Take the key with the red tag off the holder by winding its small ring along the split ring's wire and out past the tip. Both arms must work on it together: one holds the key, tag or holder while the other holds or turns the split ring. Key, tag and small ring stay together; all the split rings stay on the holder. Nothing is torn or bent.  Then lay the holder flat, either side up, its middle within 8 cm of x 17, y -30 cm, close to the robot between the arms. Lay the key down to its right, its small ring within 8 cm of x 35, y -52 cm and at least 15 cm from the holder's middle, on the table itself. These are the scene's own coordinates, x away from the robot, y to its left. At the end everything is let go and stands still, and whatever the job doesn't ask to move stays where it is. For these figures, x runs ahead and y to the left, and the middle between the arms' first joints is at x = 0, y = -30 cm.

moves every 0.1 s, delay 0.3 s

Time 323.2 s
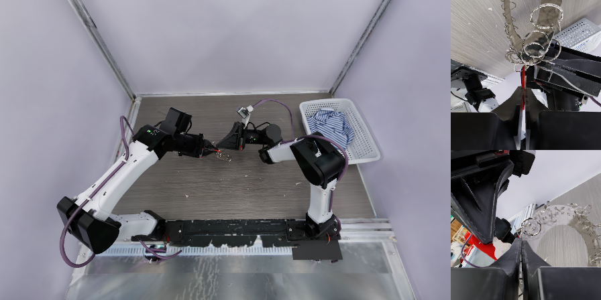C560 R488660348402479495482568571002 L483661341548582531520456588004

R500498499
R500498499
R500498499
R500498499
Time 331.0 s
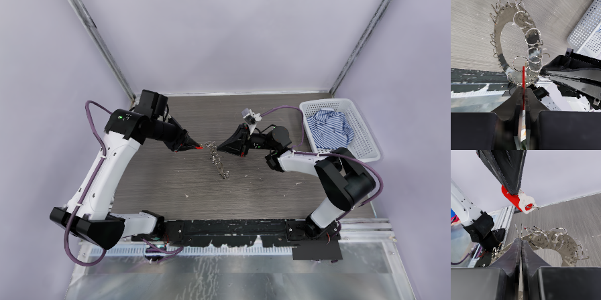C560 R489650339402480499491536593002 L469647342545583533564444553004

R498556485501515472498 L489501517510521507497
R500561485500515471498 L491503518511521507497
R501565484500514470498 L494505520511521507497
R503566483500513470498 L496506523512521508497
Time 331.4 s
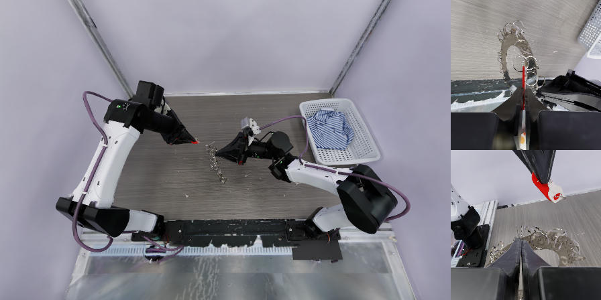C560 R488649332401486508505521598002 L466646349544584533574446540004

R505565483501512471498 L500508527513520507497
R506565483502511471498 L502509531514520507497
R517566486497508469498 L505512534515520507497
R526565490493506468498 L507513537516519508497
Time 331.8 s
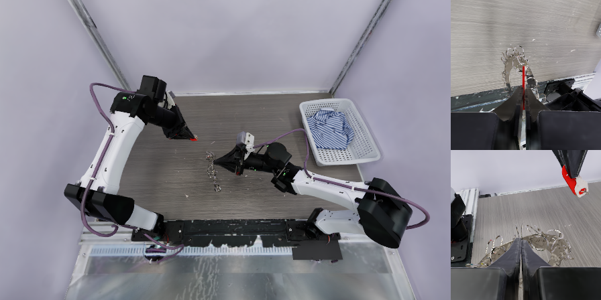C560 R487652326402494518518508598002 L466649355542585531583450523004

R536565493489505467498 L512516537517520508497
R540567490487503466498 L517518537517520509497
R532566490486501469498 L513510528514515506497
R533570489484501468498 L507503520511510504497
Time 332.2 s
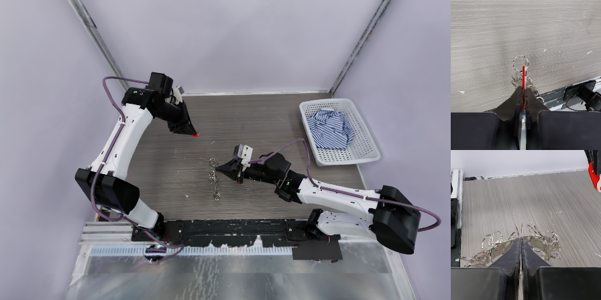C560 R489656322403503525525498597002 L467655364542585532589455506004

R535572486483500467498 L501495513509506501497
R531566486484500470498 L499491509507504500497
R535564484484500470498 L500492507506503500497
R537564482484499469498 L499492505505503500497
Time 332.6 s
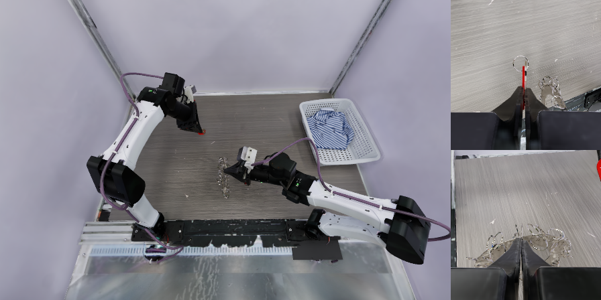C560 R496661321405514528527495596002 L472660370541585533591460491004

R541568481483500467498 L499493505504502500497
R535562482484499471498 L499495503503501500497
R536562481483500470498 L499497502
R537563481483500469498
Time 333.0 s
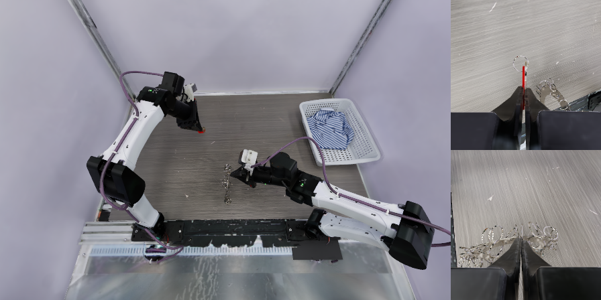C560 R501667321408527528528495596002 L472659371541584535591461487004

R541570479482500466498
R538566478482500468498
R535563478481500471498
R536565478481500470498
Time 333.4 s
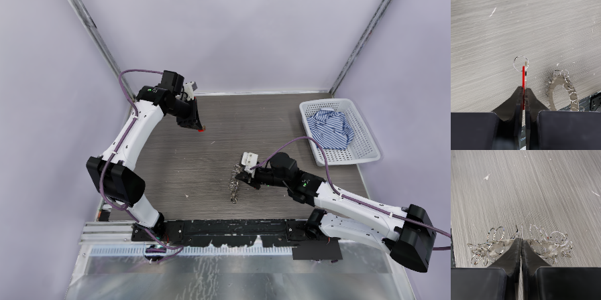C560 R505672320411536529528493596002 L472658372542583536591461485004

R538571478480500468498
R536568478481500469498
R534561477482500472498
R534560476482500473498
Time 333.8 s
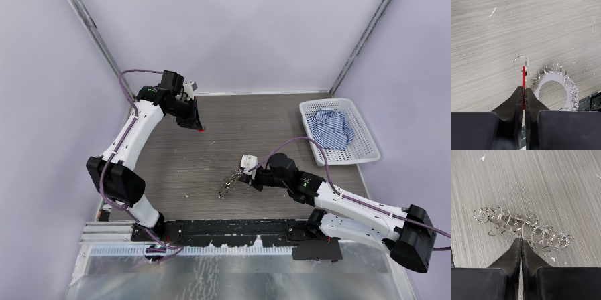C560 R508677320415544528528492596002 L472658372542583536591461485004

R534562476482500473498
R535565476482500471498
R534565476482500472498
R532558476483500474498
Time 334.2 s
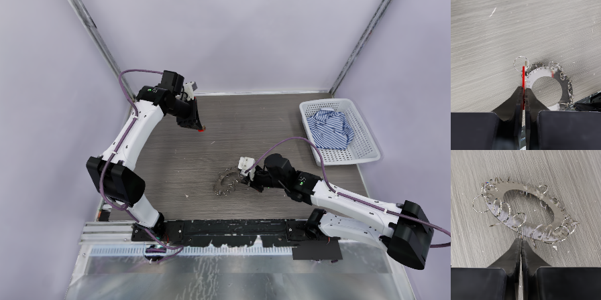C560 R510683320419552528529492596002 L472658372542583536591461485004

R531554475484499476498
R529550475485499477498
R528547475485499478498
R526544475486498479498
